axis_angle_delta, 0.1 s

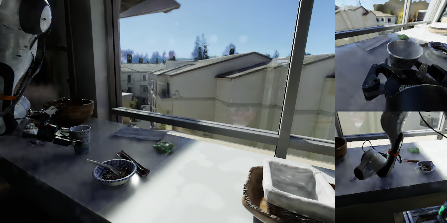R 481 257 58, 73 -60 -34, -64 -77 0, 87. Camera 5 -468 374, 84 49 -22, 51 -86 2

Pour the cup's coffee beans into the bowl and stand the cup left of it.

position: 0.1 -0.1 0.2; rotation: 0.33 0.91 0.27 0.4
